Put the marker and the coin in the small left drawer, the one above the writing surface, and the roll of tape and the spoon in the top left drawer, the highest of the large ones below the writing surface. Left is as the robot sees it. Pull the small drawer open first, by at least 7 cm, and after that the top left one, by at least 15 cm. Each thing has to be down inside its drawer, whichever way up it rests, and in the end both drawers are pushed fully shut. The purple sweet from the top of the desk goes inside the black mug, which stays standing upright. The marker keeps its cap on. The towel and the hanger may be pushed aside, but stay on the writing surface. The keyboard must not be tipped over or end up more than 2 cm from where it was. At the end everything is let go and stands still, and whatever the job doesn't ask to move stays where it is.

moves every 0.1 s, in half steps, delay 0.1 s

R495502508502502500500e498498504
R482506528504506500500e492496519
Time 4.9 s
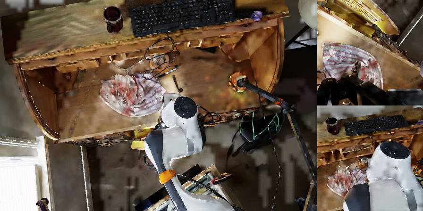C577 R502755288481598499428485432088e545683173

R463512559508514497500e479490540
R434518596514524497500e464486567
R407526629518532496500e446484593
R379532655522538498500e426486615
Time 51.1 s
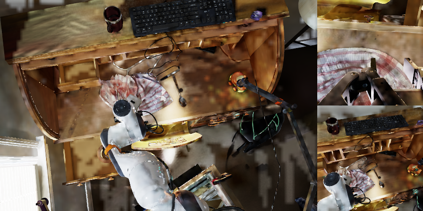C577 R465813308497600505403498476047e506688211

R625506660499494494500
R628520657499494494500
R632530655499496494500
R634546651497496494500
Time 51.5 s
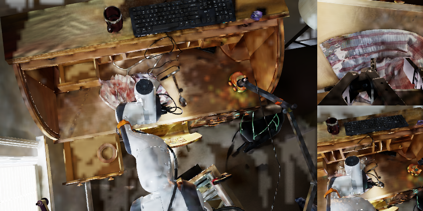C577 R486811327497600503404498473047e505692220

R635556647497494492500
R637570641497494494500
R639582636497496494500
R629586623499496494494
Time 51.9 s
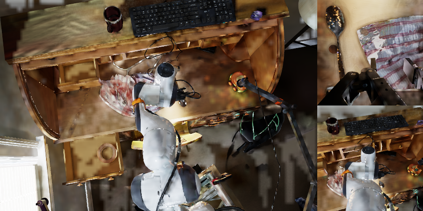C577 R508817343498600500404498471047e505701234

R620586612500496496494
R588572593
R561556577
R531538557
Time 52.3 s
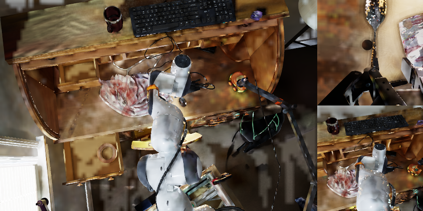C577 R526827354499600499405499469041e508712246

R512524545
R503516536
R503512530
R504514528
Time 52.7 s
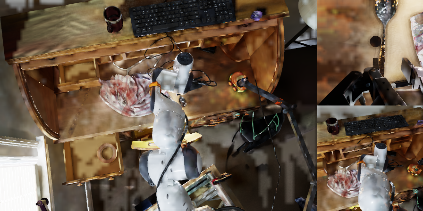C577 R528829357500600499405499468041e509716250

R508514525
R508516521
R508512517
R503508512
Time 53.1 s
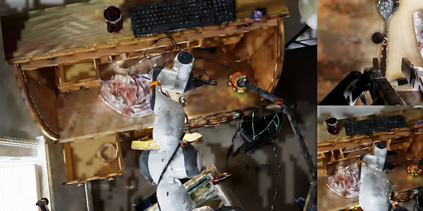C577 R528830359500600499405499469041e509717251

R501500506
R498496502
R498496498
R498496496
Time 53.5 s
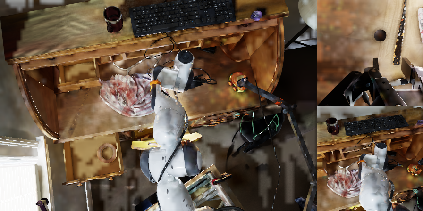C577 R529831361500600500405500469041e510719252

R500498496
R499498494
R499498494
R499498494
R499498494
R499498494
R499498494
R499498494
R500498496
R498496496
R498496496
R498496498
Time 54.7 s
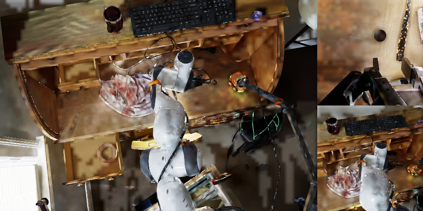C577 R529831360500600500405500469041e510719252

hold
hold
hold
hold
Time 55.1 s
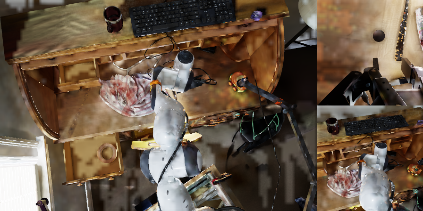C577 R528830360499600500405499469041e510718251

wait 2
R497510484500500498495
R491520465500502498495
R481532439500504498488
R475540422500506498492
R478540428500504500492
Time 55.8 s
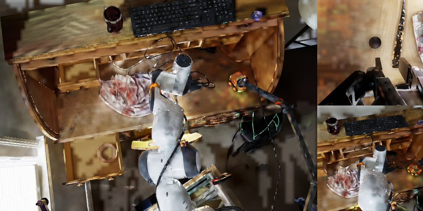C577 R526835354500600499404500471027e508716250

R485536441
R493534464
R498536482
R501530494
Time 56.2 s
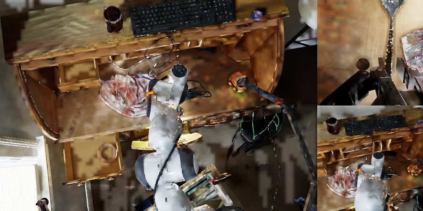C577 R524841347501600499404501471025e506714247

R502526502
R503522508
R505520510
R505518512
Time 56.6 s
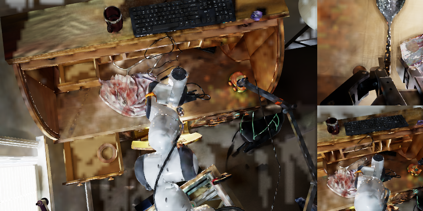C577 R523844345501600499404500472025e506714247

R505516514
R505514514
R507514513
R507514513
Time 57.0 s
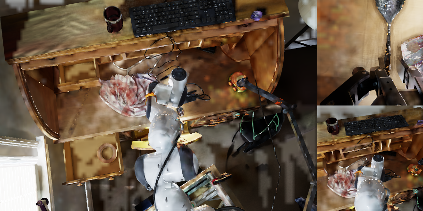C577 R523844345500600499404500472025e506714247

R507514513
R505512514
R505508514
R501504512
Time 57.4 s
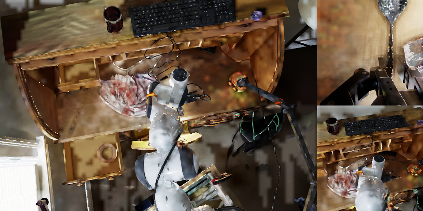C577 R524846345500600499404500472025e506715248

R499500510
R499498506
hold
hold
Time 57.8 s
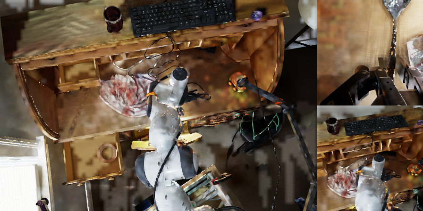C577 R524846347500600500404500472025e506716249

hold
hold
hold
hold
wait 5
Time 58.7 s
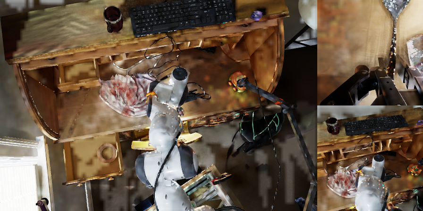C577 R524846347500600500404500472025e506716249

hold
hold
R500498500500502500475
R500498500500502500475
R500498500500502500479
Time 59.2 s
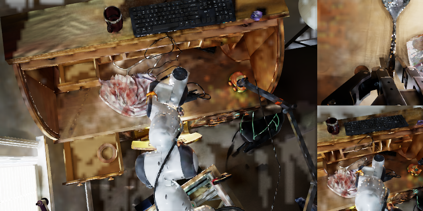C577 R524846347500600500404500472013e506716249

R500498500500502500488
R500498500500502500488
R500498500500502500488
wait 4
R500482500
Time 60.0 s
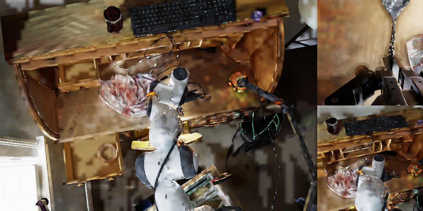C577 R524846347500600500404500472012e506716249

R498466500
R498436498
R496410496
R497412492
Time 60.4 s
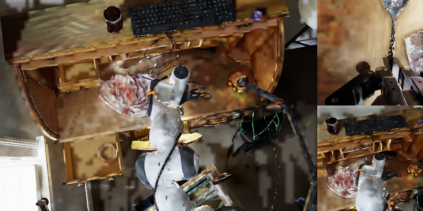C577 R524840348499600500404499473012e507714247

R497426490
R501456488
R503482486497498494490
R505496486497498494490
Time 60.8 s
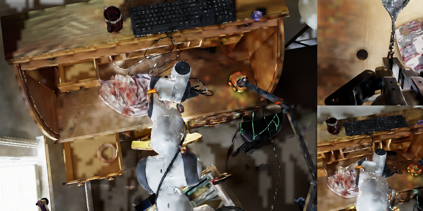C577 R523830348497600500404497473012e508710244

R505502486497498494490
R505502488499498494490
R505502488499498494490
R503500488499498494490
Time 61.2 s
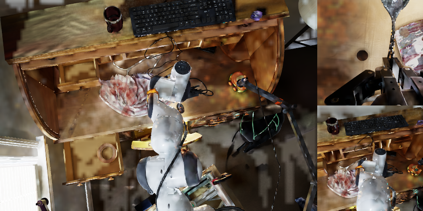C577 R524831348498600500404498473012e508709244

R501498492
R502496496
R502496500
hold
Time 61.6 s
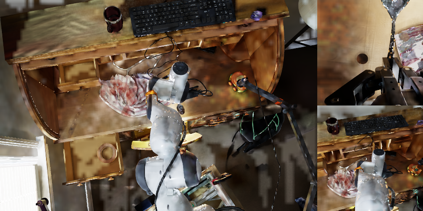C577 R524831346500600499404500472012e507709243

hold
hold
hold
hold
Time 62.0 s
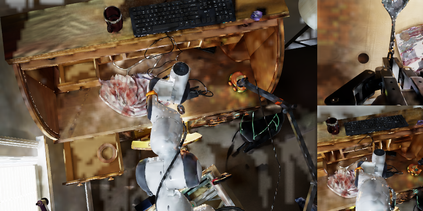C577 R524830346500600500404500473012e507708243

hold
R480490498
R463480495500496500490
R421454487500492500490
R385432476500490502490
R356418461498488502490
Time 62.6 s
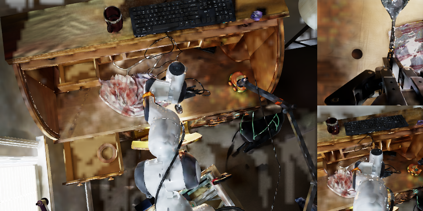C577 R516826347501600501405501469012e505706239

R343414446496488502490
R341422430496486502490
R344434421496486500490
R349452409494486501490
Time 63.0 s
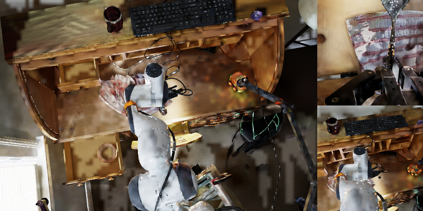C577 R490814340501600502408501461012e502700230

R353466401494484501490
R356484390494484501490
R359494386494484501490
R363502382496484500490
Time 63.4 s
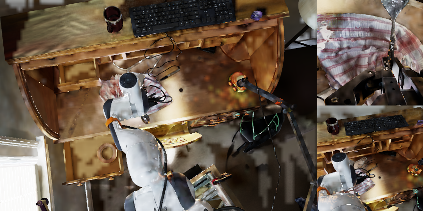C577 R465810325500600501412501453012e499695221

R365508383498484500490
R367510385500484500490
R368512387500484500490
R366512389500484502490
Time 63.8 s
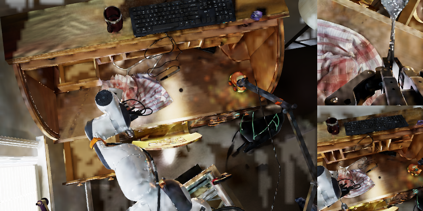C577 R443812306501600500417500444012e496693215

R366512391500484502490
R366512393500484500490
R364512396500486500490
R363516400500486500490
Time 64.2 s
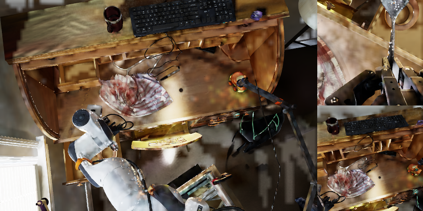C577 R421814287500600499423499437012e492693209

R359520404502486498490
R360542414502486498490
R358564420502486498490
R374606439502488496490
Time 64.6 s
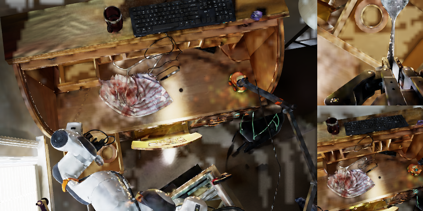C577 R404815271499600499428499431012e487695206

R387640454500490496490
R412674476500494496490
R429692490500496498490
R446692501
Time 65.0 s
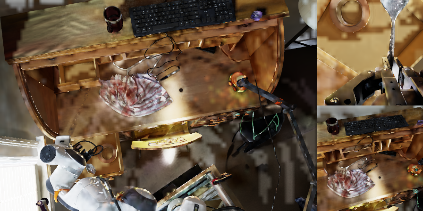C577 R390836260500600501434501425012e474706206

R456682506
R465670511
R469660515494504503490
R473652516494504503490
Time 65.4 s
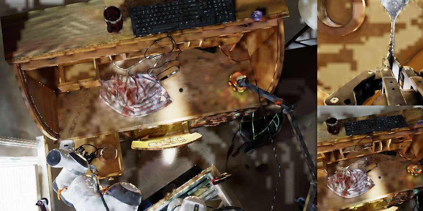C577 R387858259501600502434503425012e464718209

R475646514494504503490
R477620512494502503490
R477596510494502503490
R479570510494502505490
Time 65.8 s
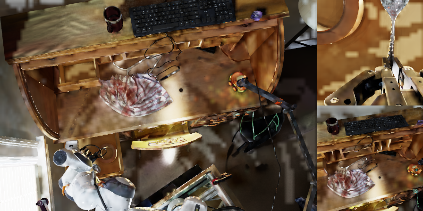C577 R387877259502600502434503425012e458731212

R479554510494504505490
R483546510494504505490
R485544507494502503490
R487538507494502503490
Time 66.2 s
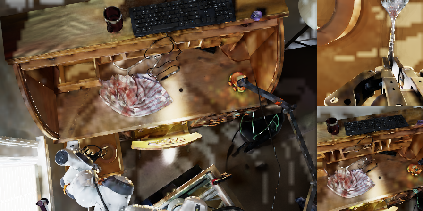C577 R386882260501600503434503425012e456735213

R488532505494502503490
R488526505494502503490
R490524505494504503490
R491522507494504503490
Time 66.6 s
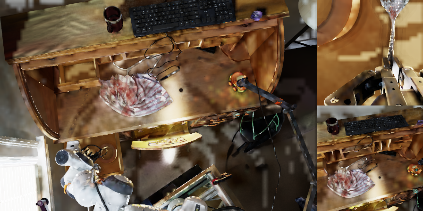C577 R385883260501600503434503425012e456737214

R493524507492504503490
R494522505494502503490
R496516504
R496510500
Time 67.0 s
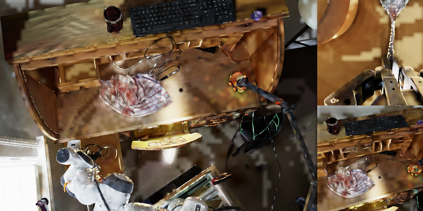C577 R385885261500600501433501426012e456739215

R494506499
R496504498
hold
hold
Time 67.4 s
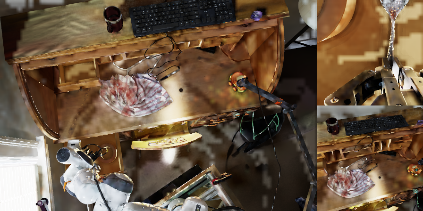C577 R384886261499600500433500426012e455740215

R504502500
R504502500
R504502500
hold
hold
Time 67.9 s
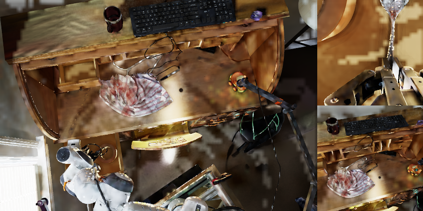C577 R384886261499600500433500426012e455740215

hold
R502500500500500498517
R502500500500500498517
R500500500500500500516
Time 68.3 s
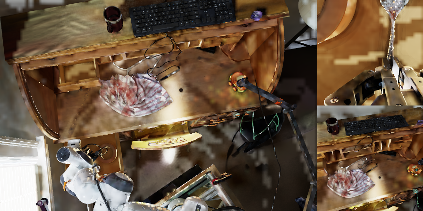C577 R385886261500600499433500426022e455740215

R498498502500500500507
R498496502
R498496502
hold
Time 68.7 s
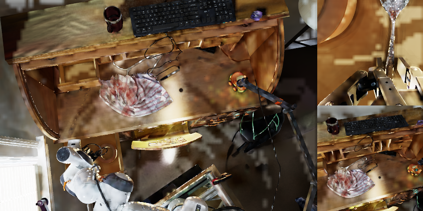C577 R384886261500600499433500426029e456740215

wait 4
R502478500
R500456500
R502402500
R506352497
R517326490
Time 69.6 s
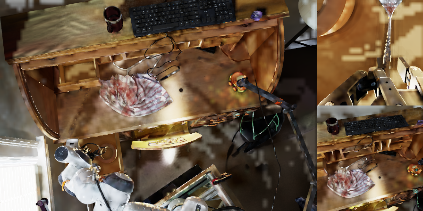C577 R382881262499600499433499426029e457737215

R534318479502502498500
R566350448506512497500
R593386421508522497500
R628426386510534497500
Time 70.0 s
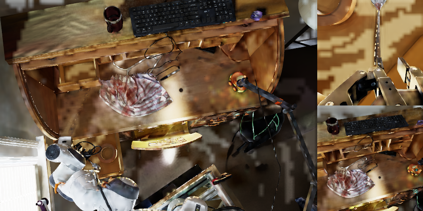C577 R383855259498600499430498429029e464719209

R649450364514544501500
R664462351516548503500
R671462344516552505500
R669458345515552507500
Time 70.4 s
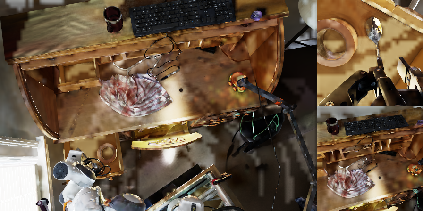C577 R398852243499600504418502443029e471706199

R665456349513552509500
R647478371511546509500
R627502390511542511500
R598554427509534511485
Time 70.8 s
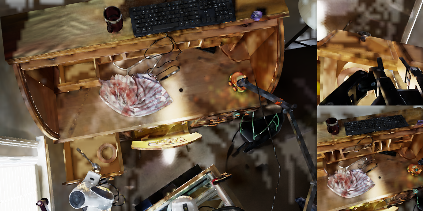C577 R418849223500599512407504465029e480696185

R573598459511526511485
R551630487511522509479
R535652507513520507490
R521636514510516505487
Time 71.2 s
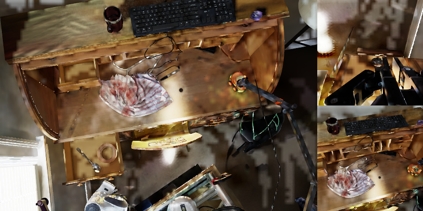C577 R429861215498599516403502476009e476699181

R510612517508512505500
R496570522505508506500
R487536529503506506500
R483510534503506506500
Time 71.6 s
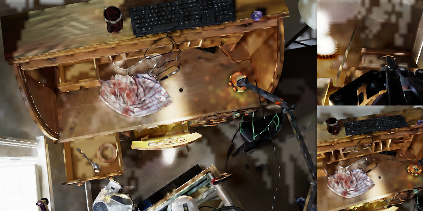C577 R432877218499598520402503480001e463712181

R483498534501504506500
R487494537
R490496545
R486496573504498504500
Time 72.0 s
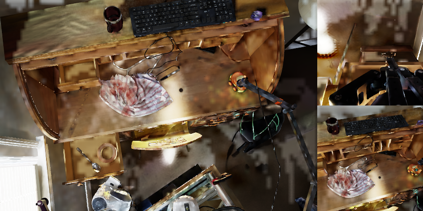C577 R430877223498598520401501483001e462715185

R481496606506498503500
R476496635506498503500
R473496651508500503500
R470496659508500503500
